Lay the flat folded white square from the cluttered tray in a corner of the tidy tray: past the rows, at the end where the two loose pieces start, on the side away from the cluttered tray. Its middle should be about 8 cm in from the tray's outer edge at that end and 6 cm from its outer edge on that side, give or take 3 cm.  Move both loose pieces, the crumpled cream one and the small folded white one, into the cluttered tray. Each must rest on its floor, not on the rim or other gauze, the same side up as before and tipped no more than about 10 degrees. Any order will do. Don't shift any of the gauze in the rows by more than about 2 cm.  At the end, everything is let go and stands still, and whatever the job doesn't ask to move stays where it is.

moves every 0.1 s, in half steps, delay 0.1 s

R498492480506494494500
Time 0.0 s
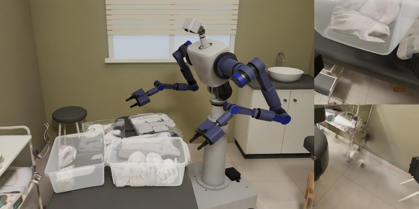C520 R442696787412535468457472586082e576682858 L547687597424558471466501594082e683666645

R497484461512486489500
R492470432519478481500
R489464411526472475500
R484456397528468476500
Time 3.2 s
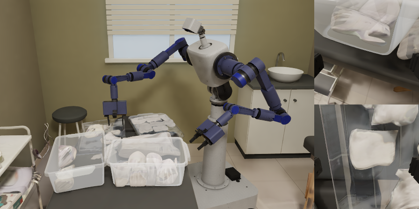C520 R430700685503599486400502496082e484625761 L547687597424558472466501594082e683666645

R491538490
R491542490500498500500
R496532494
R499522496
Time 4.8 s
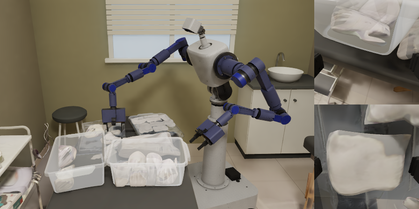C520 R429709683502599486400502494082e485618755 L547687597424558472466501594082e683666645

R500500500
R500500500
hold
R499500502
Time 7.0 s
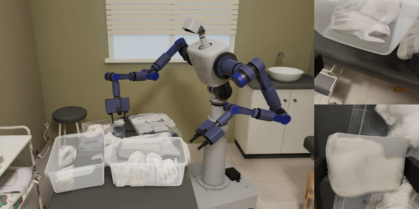C520 R443691684507599487411501454069e492636758 L547687597424558472466501594082e683666645

R623502501499442502500
R621502498499442502500
R625504500500442500500
R623502501499442502500
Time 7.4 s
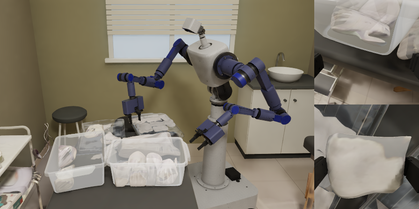C520 R473691684511599492445499416069e503651760 L547687597424558472466501594082e683666645

R623502501497442501500
R623502501499442502500
R621502500499442502500
R621500498500442500500
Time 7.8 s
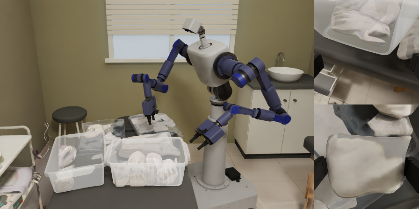C520 R499691684513599496487498401069e509657761 L547687597424558472466501594082e683666645

R621500500500442500500
R612510501499452502500e514508503
R602520500499464502500e511508504
R561532500500482500500
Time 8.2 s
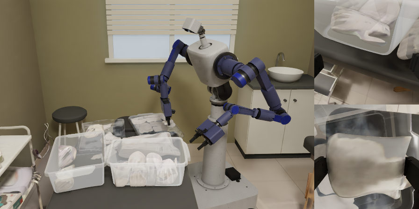C520 R520693684512599500518498402069e513660761 L547687597424558472466501594082e683666645

R525542500
R508526501
R502506501
hold
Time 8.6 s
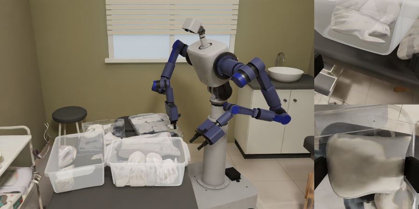C520 R525699684513599500520498402069e516662763 L547687597424558472466501594082e683666645

hold
R506516500
R513532500
R512540502
R509542503
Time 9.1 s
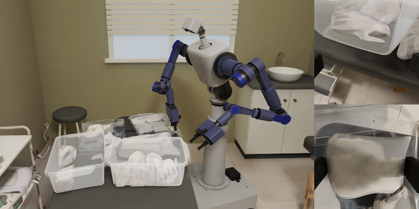C520 R526705683513599500520497402069e517664764 L547687597424558472466501594082e683666645

R506536502
R502528501
R500514500
hold
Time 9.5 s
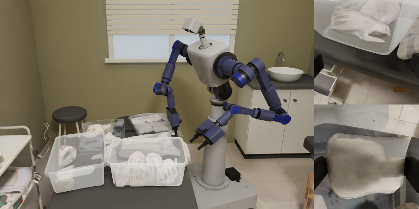C520 R527710683513599500520497402069e518665765 L547687597424558472466501594082e683666645

hold
hold
R500502500500500500514
R500500500500500500508
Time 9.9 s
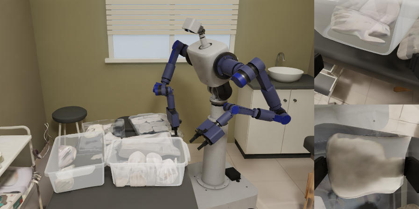C520 R526710683513599500520497402075e518665765 L547687597424558472466501594082e683666645

hold
hold
hold
hold
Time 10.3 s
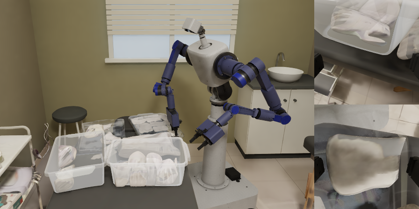C520 R527709684513599500520498402077e517665765 L547687597424558472466501594082e683666645

hold
R500482500
R500464500501502498500
R489442494501520490500
R479424486502536484500
R449448469504542482500
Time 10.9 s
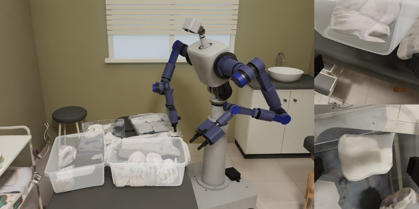C520 R523698682521598499502499400077e516661761 L547687597424558472466501594083e683666645

R421476453505546480500
R419488452502544482504e464454475
R426496457502538482500e461452480
R449508469501520490500
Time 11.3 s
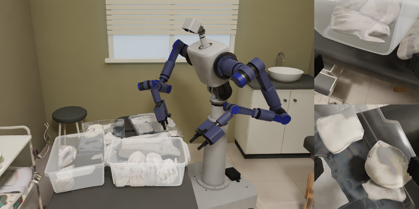C520 R508696673532594494474502404080e512654757 L547687597424558472466501594083e683666645

R468520482501506498500
R486510491
R498504499
hold
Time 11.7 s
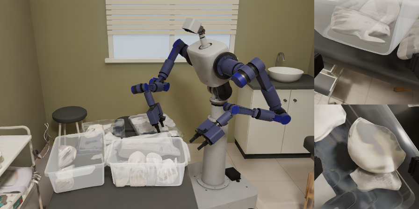C520 R504699671533594493471503404080e510651755 L547687597424558472466501594083e683666645

hold
R498516493
R496534486500502500500
R499542485
R503544484
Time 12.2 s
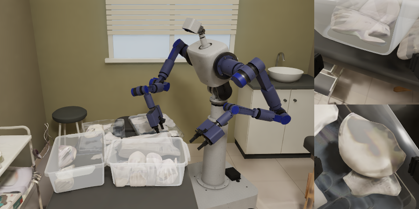C520 R504706668533594493470503405080e510650754 L547687597424558472466501594083e683666645

R507536492
R510528497
R505514498500500500477
R502502501500500500477
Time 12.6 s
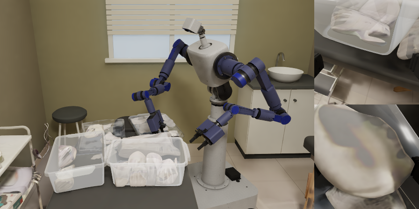C520 R505710667533594492470503405070e511650754 L547687597424558472466501594083e683666645

R500500500500500500488
R500502500500500500490
R500500500500500500490
R500500500500500500490
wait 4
R495480509
R487458519
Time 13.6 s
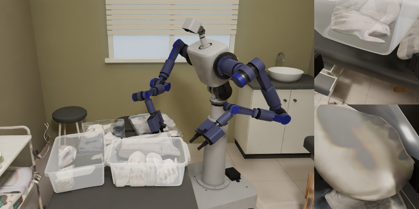C520 R505707668533594492470503405069e511651755 L547687597424558472466501594083e683666645

R480428521500518500490
R474404519497534501490
R437428522496536501490
R401456527496538501490
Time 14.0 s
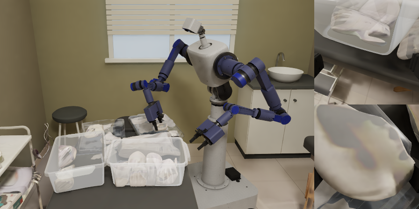C520 R497692672531594484452501412069e508653758 L547687597424558472466501594083e683666645

R383480526497540501490
R378496527497540501490
R378500527497540501490
R378500527497540501490
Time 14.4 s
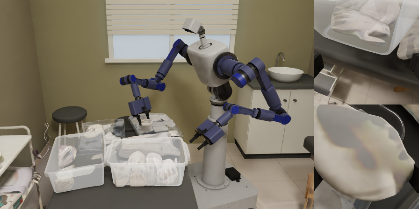C520 R469690678523594473425499434069e499652764 L547687597424558472466501594083e683666645

R376498526497540501490
R376498528496540501490
R377500529496542501490
R378500527497542501490
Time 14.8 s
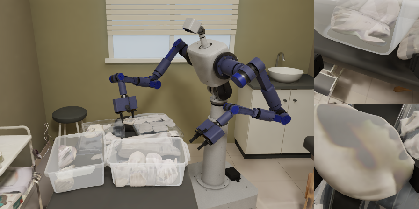C520 R445690683514593465410498457069e492649767 L547687597424558472466501594083e683666645

R402526520497526501490
R424554518500512500490
R458560511
R488558504
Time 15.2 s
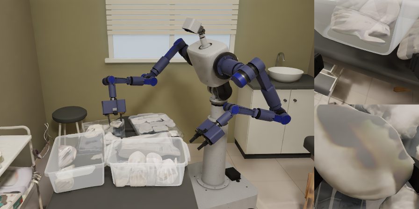C520 R428700687509593464405497469068e488645769 L547687597424558472466501594083e683666645

R497546501
R500538500
R500520500
R500504500
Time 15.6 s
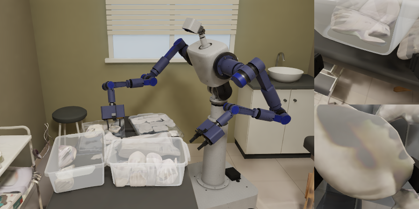C520 R428706687509593464405497469068e487645770 L547687597424558472466501594083e683666645

hold
hold
R500500500500500500514
R500500500500500500514
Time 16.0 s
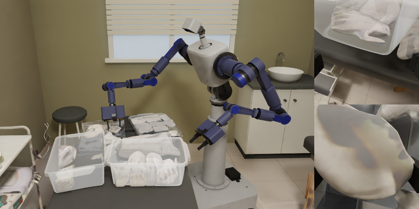C520 R428706687509593464405497469074e488645770 L547687597424558472466501594083e683666645

R500500500500500500507
hold
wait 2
R502478501
R503454499500504500500
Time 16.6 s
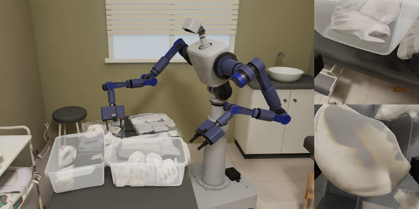C520 R428705687509593464405498469081e488646769 L547687597424558472466501594083e683666645

R524436492502514501496
R547424487506522502500
R581452476506524502492
R607488468506524502493
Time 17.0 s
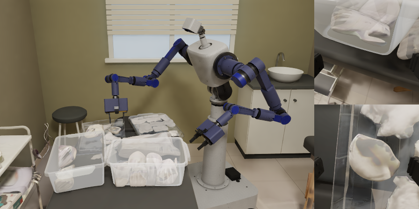C520 R440691684501594466401497488074e496652767 L547687597424558472466501594083e683666645

R620502466508524503492
R619500464506526502494
R620504466506526500491
R620502466506524502493
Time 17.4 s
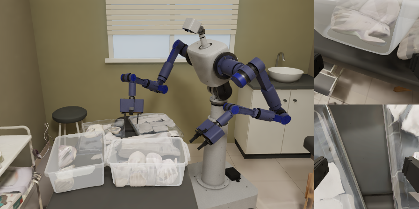C520 R463691677495596471400496506065e511660763 L547687597424558472466501594083e683666645

R619500464506524502491
R621500464508526501493
R611510467506520500494
R600518470502514501500e545508493
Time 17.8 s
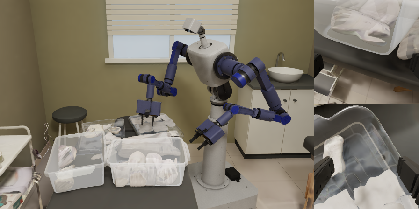C520 R490693669489597478404495526056e526663758 L547687597424558472466501594083e683666645

R562534481502508501500e518512509
R526544492
R509526499
R502506501
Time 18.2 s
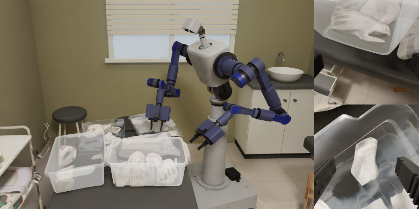C520 R496699668488597479404494527055e530665758 L547687597424558472466501594083e683666645

hold
hold
R496520499
R491538497500498500500
R494544500
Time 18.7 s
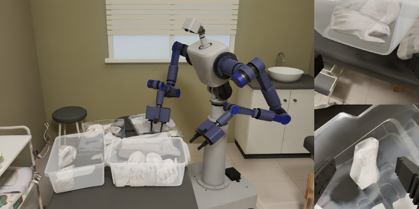C520 R495703667488597478404494527055e530666759 L547687597424558472466501594083e683666645

R497544501
R500538500e486508516
R500530500e484506516
R497516501500500500461
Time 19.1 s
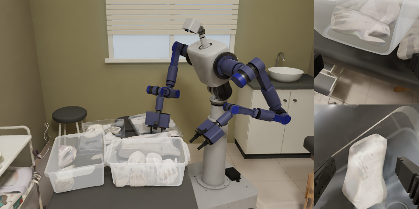C520 R495711667488597478404494527049e529667761 L547687597424558472466501594083e683666645

R500502500500500500461
R499500502500500500474
R500500500500500500489
R500502500500500500491
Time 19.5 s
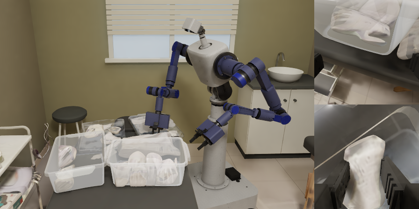C520 R495711667488597478404494527025e528668762 L547687597424558472466501594083e683666645

R500500500500500500491
R500500500500500500491
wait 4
R500478500
R500456500
R492428506501492498490
